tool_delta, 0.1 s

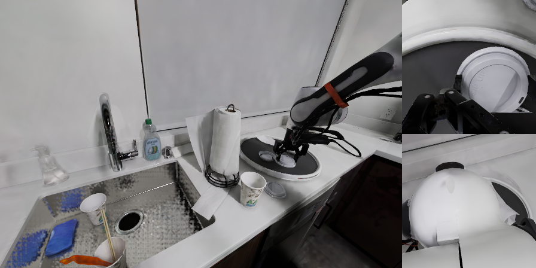R 435 393 586, 1 100 0, -100 1 8, 77. Camera 473, 2 42 91, 100 -5 0

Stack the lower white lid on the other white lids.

R573547501500499501488
